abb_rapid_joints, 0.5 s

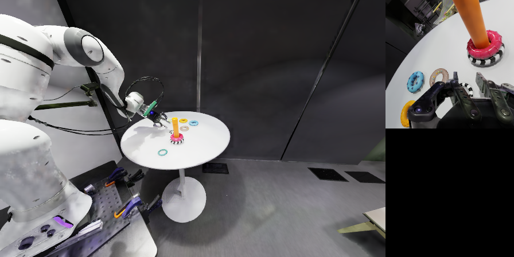R joints 32 35 7 -108 -72 114 1, 595 218 94, 52 -67 -54, -82 -19 -55, 36. Camera 192 -485 498, 61 63 -49, 72 -70 -1
MoveAbsJ [31.6,35.4,6.9,-107.7,-72.2,113.7,1.1], vmax, fine, tool0;
g_MoveTo 36.4;

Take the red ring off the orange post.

MoveAbsJ [29.2,26.7,5.8,-119.8,-70.9,121.9,28.4], vmax, fine, tool0;
g_MoveTo 35.9;
